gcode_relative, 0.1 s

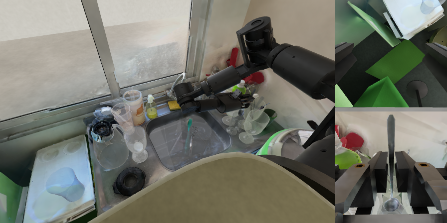R 381 -643 248, -10 -97 -23, -99 11 0, 9. L 458 426 410, 28 -1 -96, -64 -75 -18, 78. Base. Head -32 46. Camera 107 -31 730, 59 -37 -72, -52 -85 1

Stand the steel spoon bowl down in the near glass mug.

T1 G91 G1 X0.0 Y0.5 Z-6.5 A0.0 B0.0 C0.0 S0.0
